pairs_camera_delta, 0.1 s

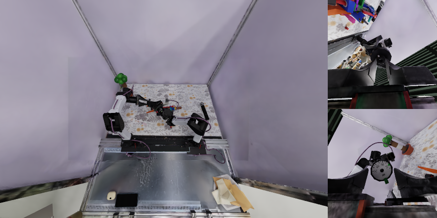R -119 -54 841, -59 -78 19, 11 15 98, 87. L -153 -59 846, 94 8 33, 19 -94 -30, 28. Camera 972, 0 -50 -87

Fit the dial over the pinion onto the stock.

R: position x=+0 y=+0 z=-3 rotation rx=+0.5 ry=-1.2 rz=-0.3 grip=+1 | L: position x=+0 y=+0 z=+0 rotation rx=-0.2 ry=+0.0 rz=+0.0 grip=-28
